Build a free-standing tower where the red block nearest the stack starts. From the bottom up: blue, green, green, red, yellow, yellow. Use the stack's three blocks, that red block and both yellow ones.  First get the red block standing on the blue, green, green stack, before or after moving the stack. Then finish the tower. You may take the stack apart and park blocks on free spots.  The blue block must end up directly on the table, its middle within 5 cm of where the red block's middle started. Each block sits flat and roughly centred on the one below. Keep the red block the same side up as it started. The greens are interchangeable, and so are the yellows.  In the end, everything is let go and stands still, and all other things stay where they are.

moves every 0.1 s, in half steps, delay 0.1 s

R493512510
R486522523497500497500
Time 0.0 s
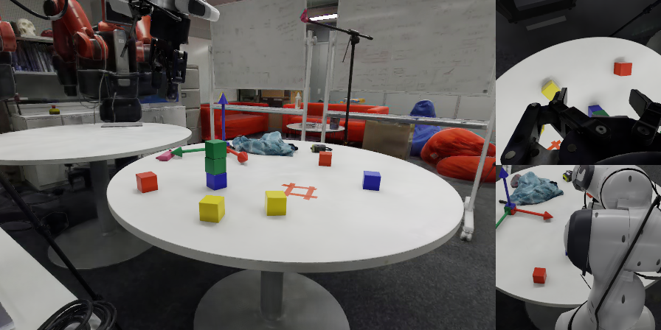C517 R452511407476596515444474578089e381412321

R474540542496500493500
R464554558494500491500
R464556558494500491500
R464558561494500491500
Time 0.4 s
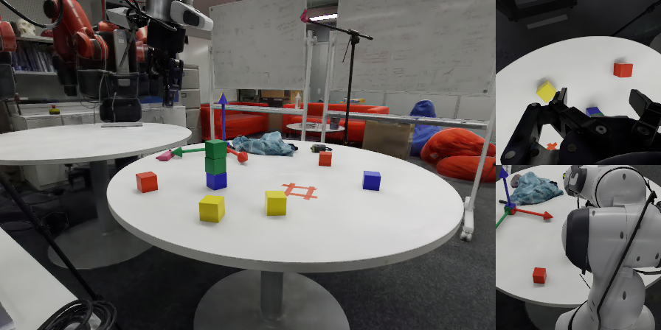C517 R448516412479597513442477578089e382412323

R467560561496502490500
R467560561496502490500
R464564563494502489500
R464564563494502489500
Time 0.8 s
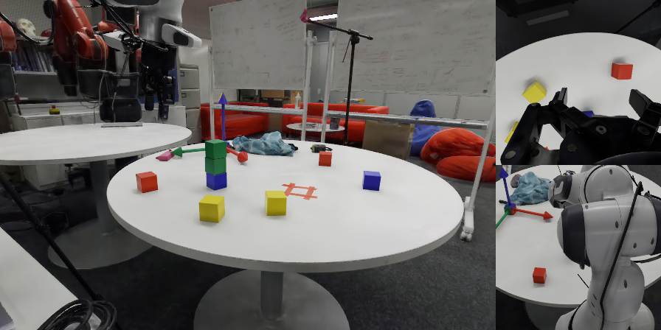C517 R442525421483598511440481578089e384412329

R464564563494502489500
R466564562492502489500
R469564562492500489500
R470564563493500487500
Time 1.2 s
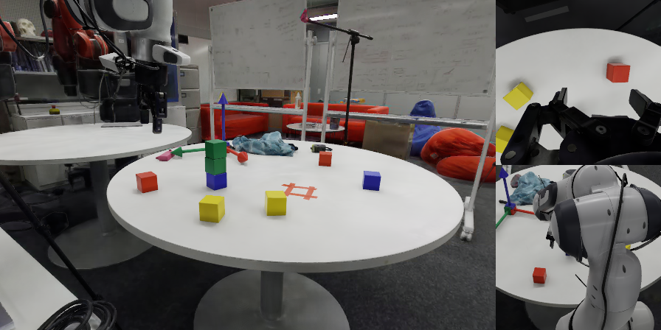C517 R434536431488599507439487578089e387413338

R473562569493500487500
R473562572493500487500
R471562573494500489500
R474562573493502490500
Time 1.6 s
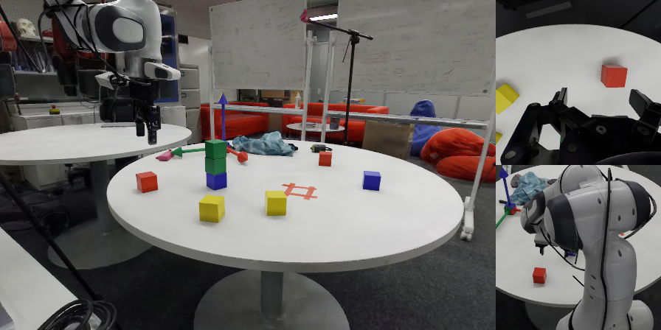C517 R429544438492600505438492578089e390414346

R477560568494502491500
R483554562494502491500
R488546554497500492500
R494532542499500493500
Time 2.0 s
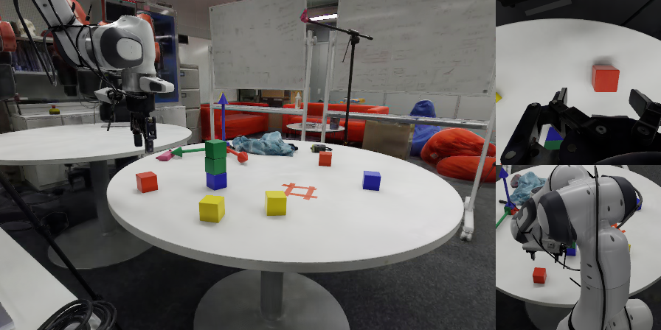C517 R424553446496600502438496578089e393418356

R497526534497502494500
R498522527
R501520524
R501520521
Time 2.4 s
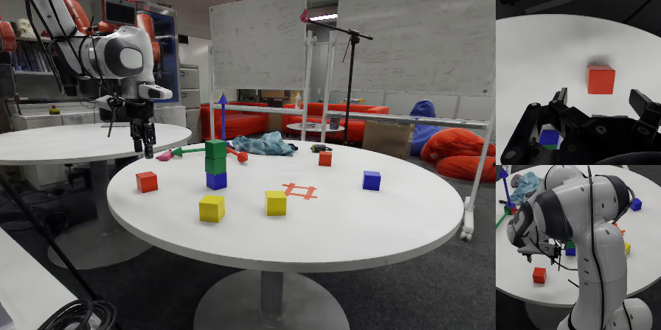C517 R422557450497600500438498578089e394420361

R501518521500500494500
R501518521
R500516520
R501514518
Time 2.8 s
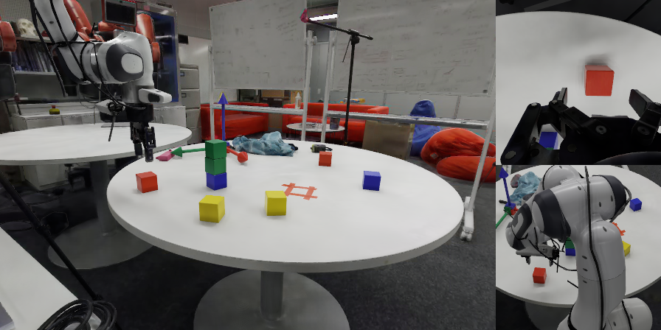C517 R422560452498600500437499578089e395421364

R504508516
R507504513
R506500511
R507500510
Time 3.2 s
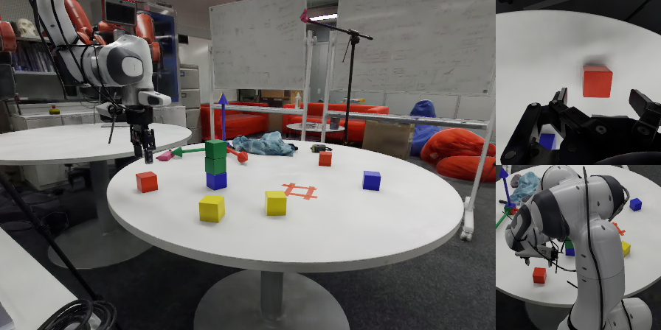C517 R421562452499600500437499578089e395422365

R506500509
R503500506
hold
hold
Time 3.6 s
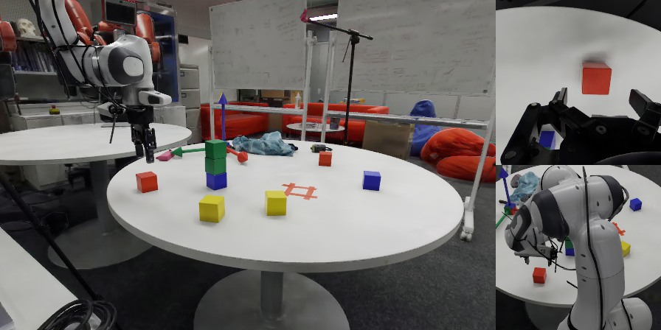C517 R422561454500600500438500578089e395422366

hold
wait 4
R500520500
R497540500
R497556500
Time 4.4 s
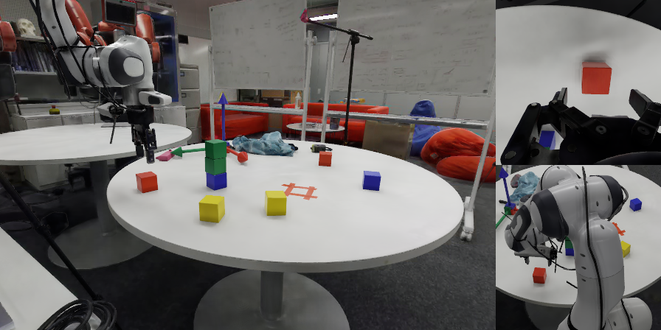C517 R422562454500600500438500578089e396423367

R496560499
R497556500
R497544500
R499532501
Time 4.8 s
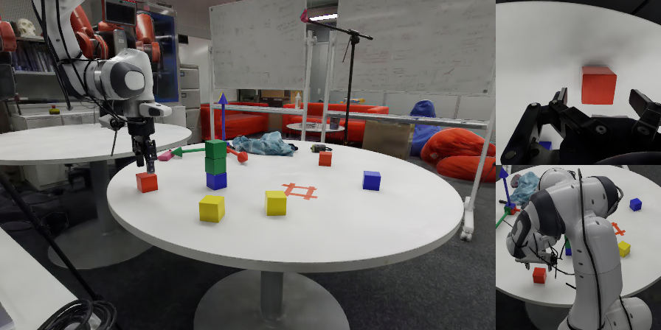C517 R421571454500600500437500578089e397426371

R500522503
R501518504
R501518504
R500520503
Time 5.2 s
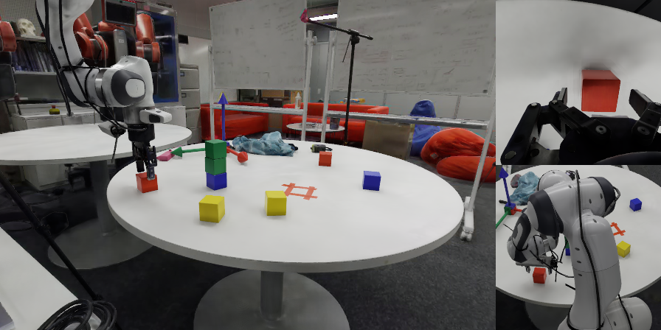C517 R421574454500600500437500578089e398428374

R500520503
R500516503
R500510503
R500504503
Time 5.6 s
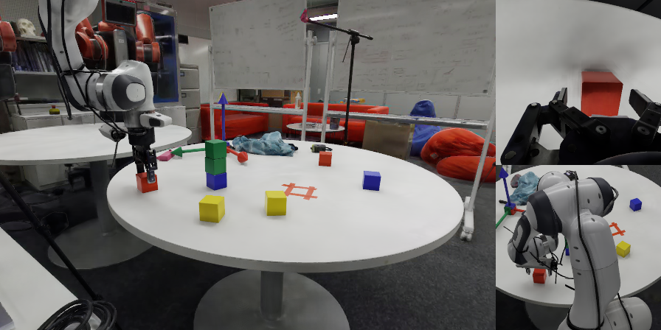C517 R421577454500600500437500578089e399429375

hold
hold
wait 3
R500500500500500500460
R500500500500500500460
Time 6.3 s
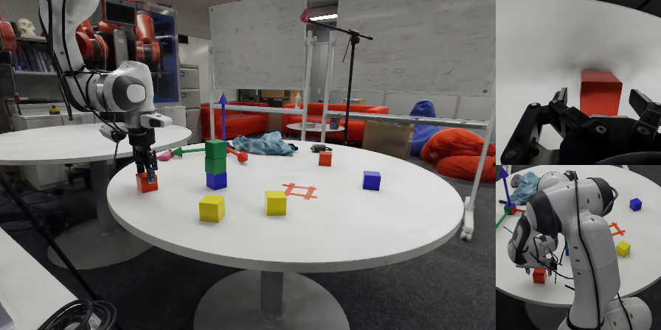C517 R421577454500600500438500578087e399430376

R500500500500500500460
R500500500500500500460
R500500500500500500460
R500500500500500500460
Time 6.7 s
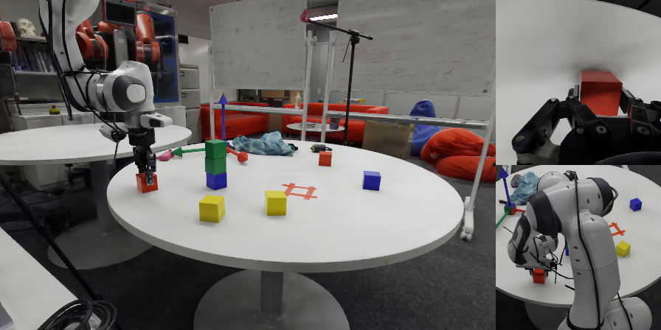C517 R421577454500600500438500578054e399430376

R500500500500500500460
R500500500500500500460
R500500500500500500460
hold
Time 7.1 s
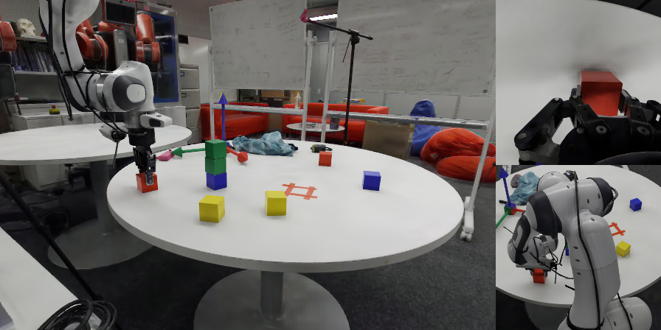C517 R421577454500600500438500578050e399429375

R500502500
R500500500
hold
R500484500
R500466500
R504430499500504500490
R507396496497508500490
R517384492497520500490
R525384492499532501490
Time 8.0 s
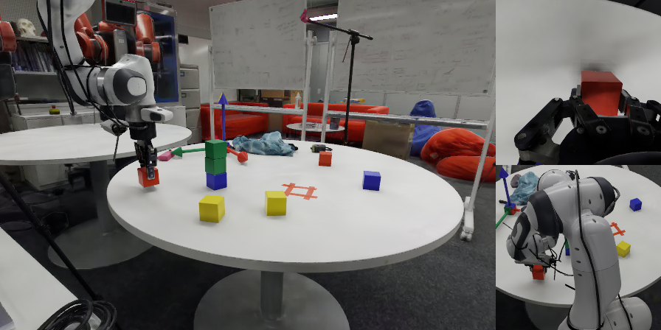C517 R422571456501600501439500580050e398427373

R534400489497542503490
R535414487497548506490
R535424490497550506490
R535426493499552507490
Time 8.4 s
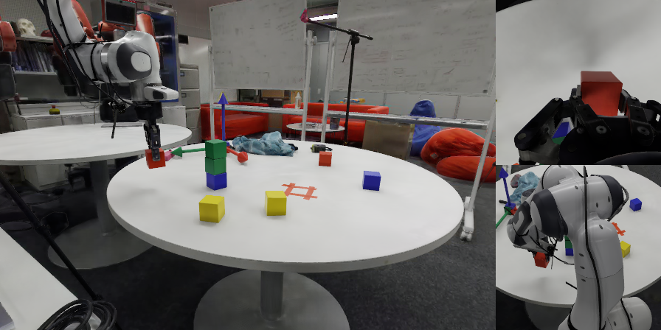C517 R429557456503600501456500590050e396423366

R534426495499554507490
R534424497499554507490
R534424497499554507490
R533424499499554507490
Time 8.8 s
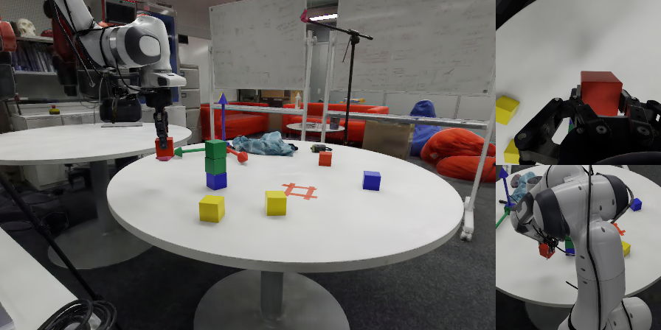C517 R437548457503600500482500598050e396421363

R533428499500554508490
R535432499500554508490
R538438499500552508490
R541444499500552508490
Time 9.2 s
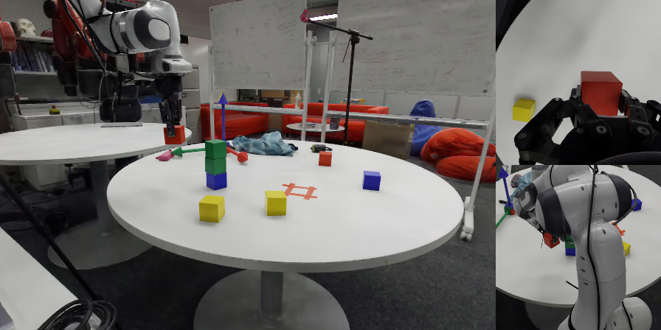C517 R445539457504600500509499600050e396420361

R544452502500552508490
R548458503500554508490
R554468506501554510490
R558478510501554510490
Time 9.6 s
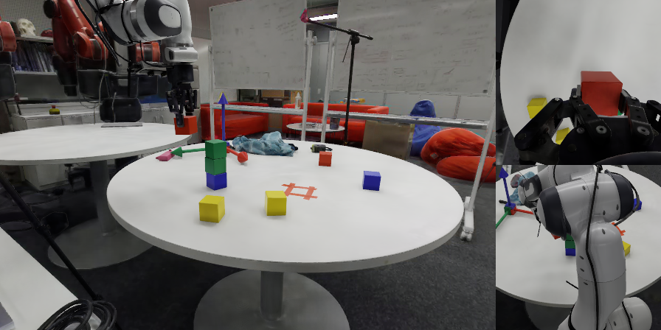C517 R454532457504600500536498593050e397421361

R562486512501552510490
R558490513500550511490
R541494513500538511490
R532496513499532510490
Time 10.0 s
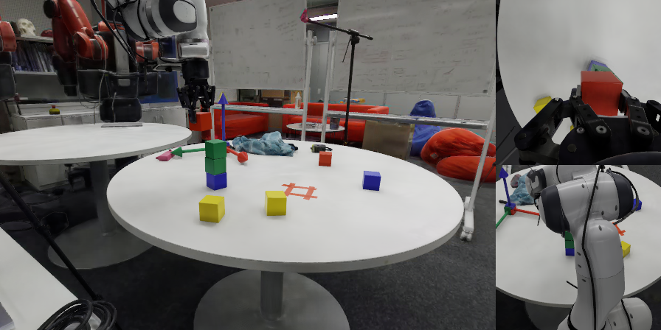C517 R465530458504600500559497581050e400423364

R524496513500528508490
R521496513501524510490
R518496510501522510490
R510496507501516510490
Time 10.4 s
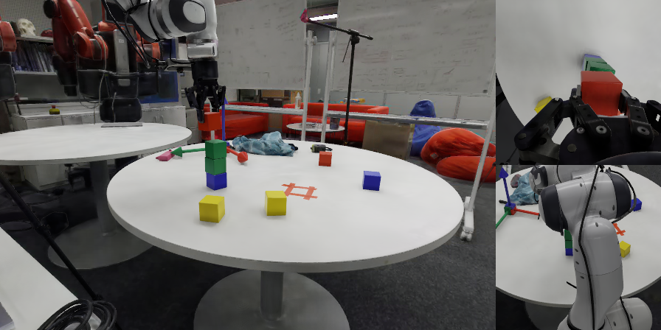C517 R471530459505600500569497572050e402425367

R506500506501512510490
R500504506500510511490
R500506506500510511490
R501508504501512510490
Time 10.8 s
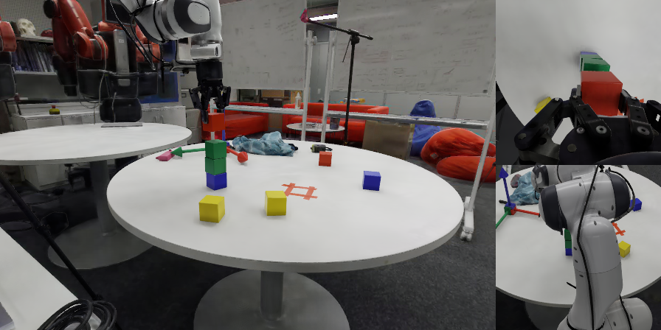C517 R474531459505600499574497568050e404426368

R500506506503510511490
R496502504503506511490
R493498504503504511490
R491496506501502510490
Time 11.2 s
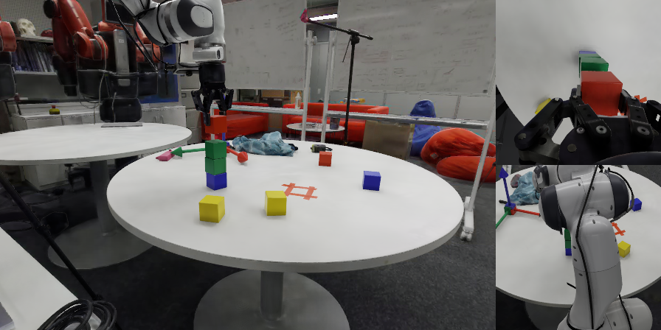C517 R475533459504600499576498565050e405427370

R490494504503502508490
R487494504501502510490
R490496501503500508490
R493496501501500507490
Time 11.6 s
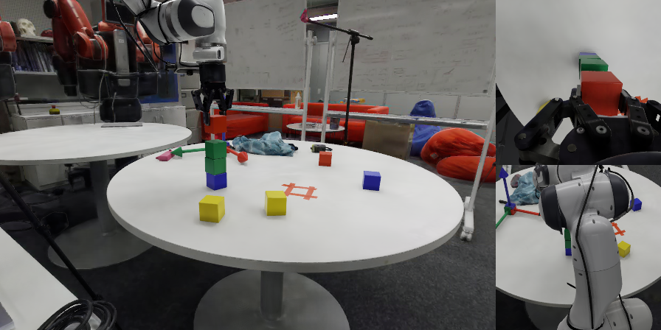C517 R475532460502600499577499563050e405427370

R496500501
hold
hold
hold
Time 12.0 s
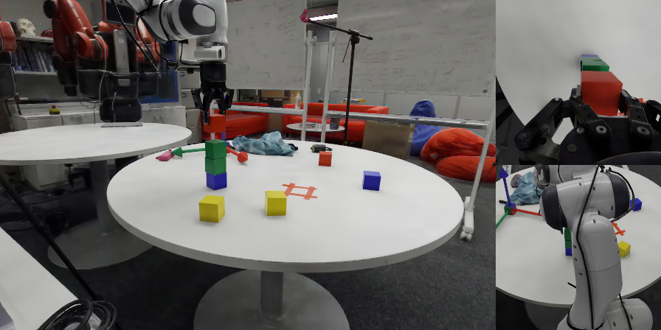C517 R474532460500600500577500563050e405428370

hold
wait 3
R500508500
R500518500
R501524501500498500490
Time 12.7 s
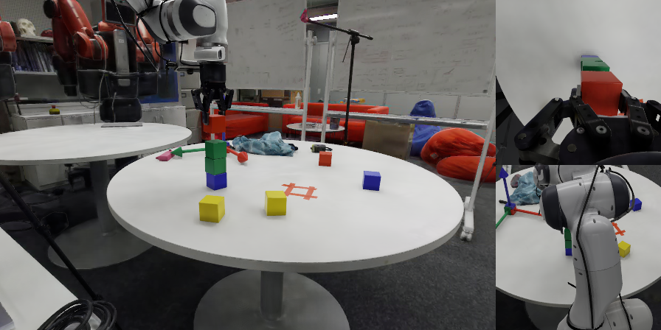C517 R474532460499600500577501564050e406428370

R500528503
R501526504
R503520506
R504518507
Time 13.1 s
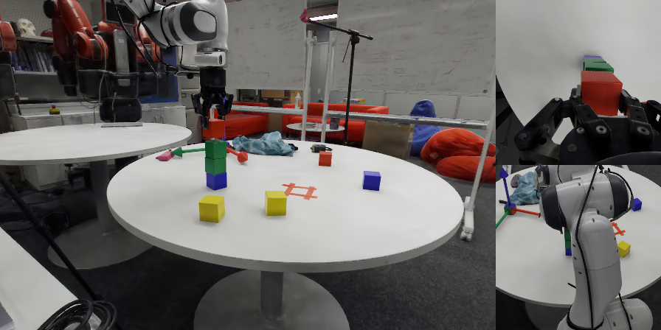C517 R474536460498600498576503564050e406429371

R506518509
R504520507504498496490
R504516507504498496490
R503512506
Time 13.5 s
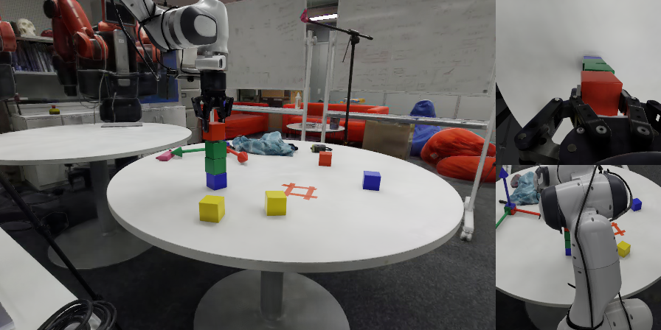C517 R474538460498600498576502565050e407430372

R503506503
R503504503
R503502503
hold
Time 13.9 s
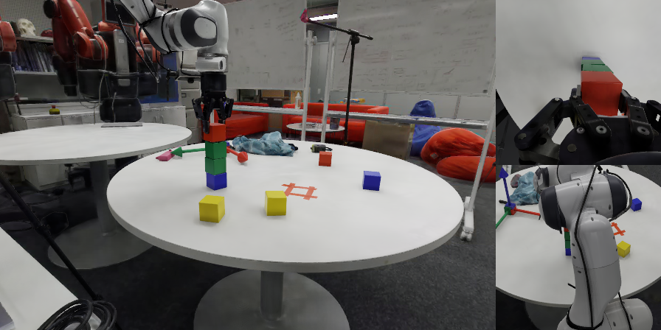C517 R474539461499600499576501565050e407430373

R500504497
R499502496
R497500497
R496498496
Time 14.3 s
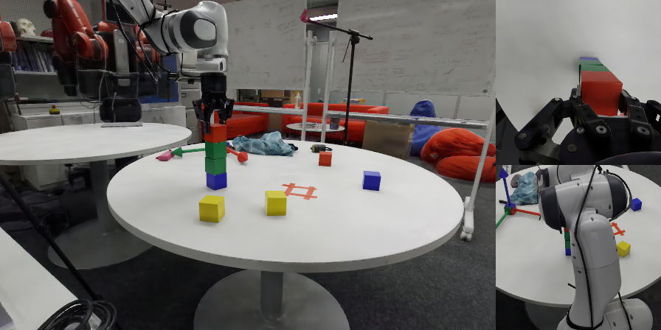C517 R475539461500600500576500565050e407430373

R496498496
R496498496
R497498497
R497498497
hold
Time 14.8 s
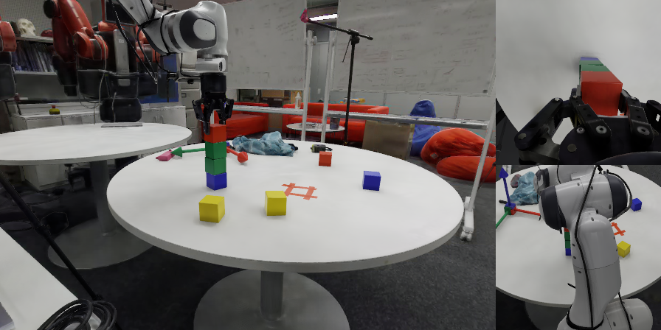C517 R474539461500600500576500565050e407430372

hold
hold
hold
hold
R500498500500500500528
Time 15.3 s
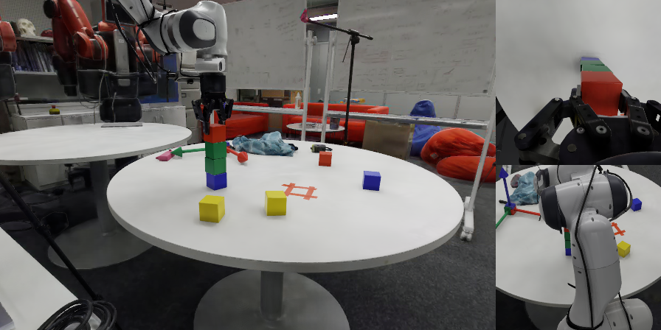C517 R474539461500600500576500565050e406429372

R500498500500500500528
R500498500500500500528
R500498500500500500521
R500500500500500500512
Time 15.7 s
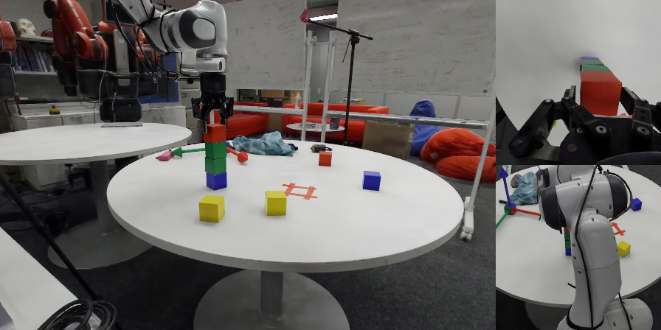C517 R474539461500600500576500565075e406429372

hold
hold
hold
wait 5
R511500489504500504510
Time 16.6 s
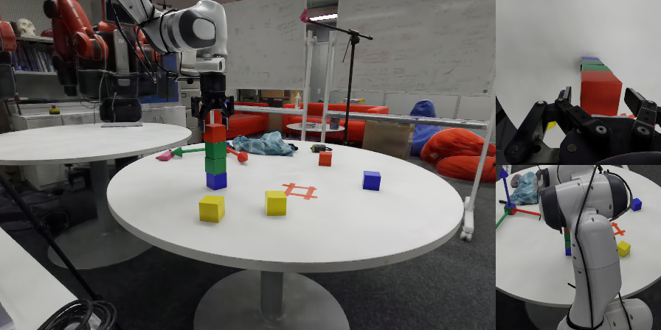C517 R474539461500600500576500565078e407429372

R521500476508500509510
R538502456520502517507
R554504438528502523500
R547502448524502519500
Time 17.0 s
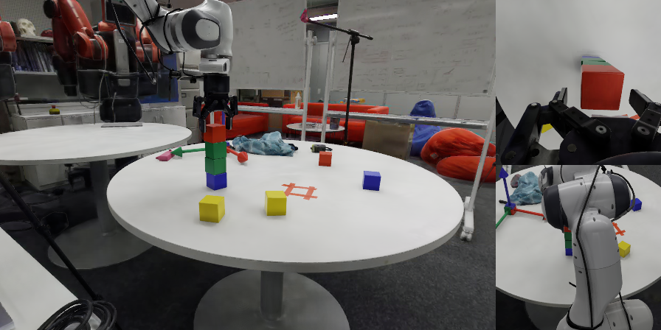C517 R477540457495600505576501565089e408429370

R536514459530502521500
R519526476534502526500
R504544493539502528500
R504560499541502530500
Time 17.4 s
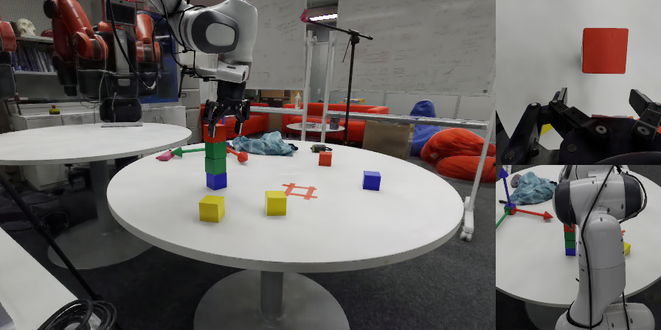C517 R482542450482596519576501565089e413428366

R503572506542504531500
R504578510542504531500
R506580514541504533500
R506578514542502534500
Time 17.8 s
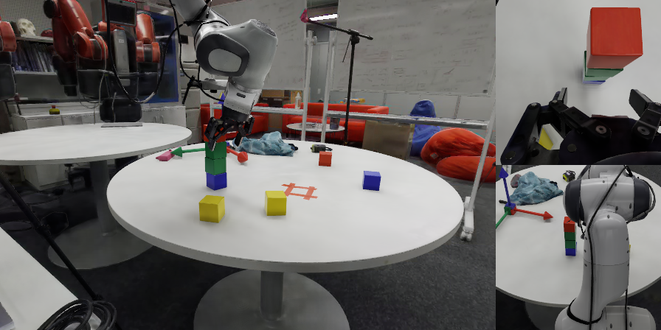C517 R481551449468586539577500564089e420432364

R504574516542502537500
R510568518541502536500
R514550520531502526500
R515542521528502523500
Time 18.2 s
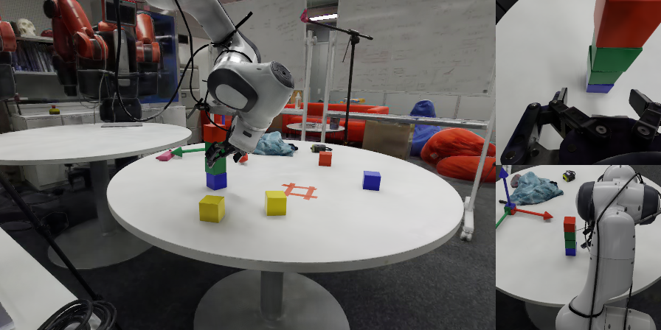C517 R480562448455571555577500564089e431439364

R513534524527502521500
R513530524525502520500
R514530520521502518500
R515524516517502514500
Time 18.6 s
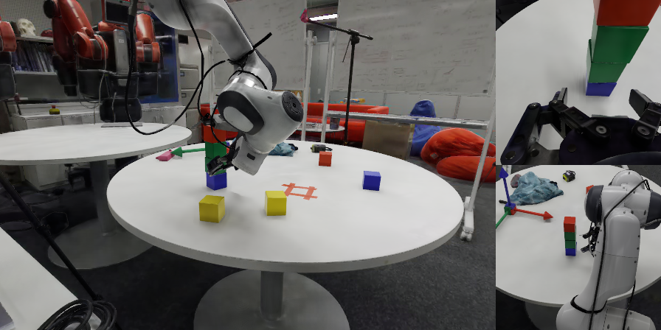C517 R479567450449560562577499563089e438446363

R514520514514502514500
R514518514514502514500
R513520513514502514500
R514522511517502514500
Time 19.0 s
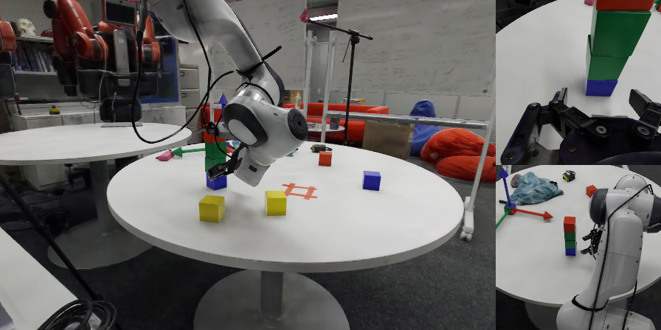C517 R479570450447553566577500563089e442450363

R514520511515502513500
R516516510510502510500
R516510510507502507500
R514504511506502506500
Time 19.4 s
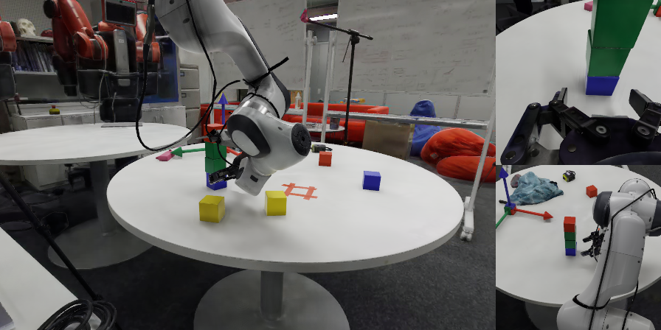C517 R480573450445548568577500563089e444454362

R513500510506502506500
R511502509504502504500
R510504504503502506500
R508506503
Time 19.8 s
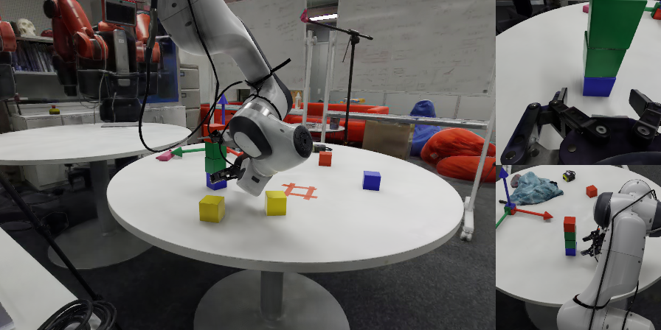C517 R480572451444547569578499563089e445456362

R504504501
hold
hold
R499496501
